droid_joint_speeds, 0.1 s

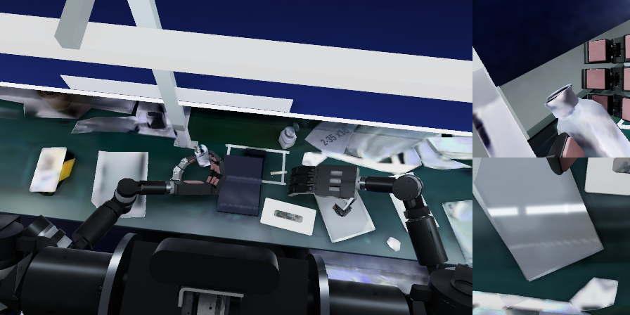R joints 126 -55 -122 -83 -81 -71 105, 374 -345 99, -65 34 -68, 75 38 -53, 117, tips -36 85 167, 67 208 225, 64 237 201, 63 256 169. L joints 63 79 131 44 -109 -49 42, 490 141 83, 71 -6 -71, -25 91 -33, 47, tips -26 -97 157, -28 -156 169, -35 -166 136, -35 -182 108. Camera 22 -24 1405, 34 2 -94, 11 -99 2

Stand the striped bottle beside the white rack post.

[0.00, 0.00, 0.00, 0.00, 0.00, 0.00, 0.00, 0.00, 0.000, 0.000, 0.000, 0.000, 0.000, 0.000, 0.000, 0.000, 0.000, 0.000, 0.000, 0.000, 0.02, -0.01, 0.00, 0.00, -0.01, 0.01, 0.04, 0.46, 0.000, 0.000, 0.000, 0.028, -0.031, 0.023, 0.040, -0.057, 0.040, 0.040, -0.057, 0.036]
